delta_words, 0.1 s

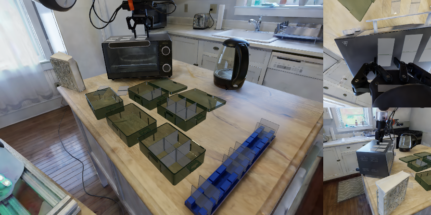R -115 167 995, 0 99 12, -100 0 6, 66. Camera 384, -2 54 84, 100 4 0

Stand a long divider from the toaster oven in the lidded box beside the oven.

R right 1 down 3 away 3 tipaway 1
